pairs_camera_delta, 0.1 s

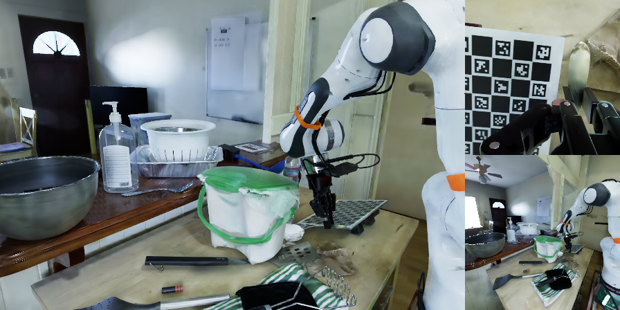R 299 214 933, 20 98 -6, -68 9 -73, 18. Camera 518, 2 -96 -27

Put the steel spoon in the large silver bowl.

position x=+7 y=-16 z=-23 rotation rx=+2.0 ry=+1.9 rz=-1.0 grip=-18
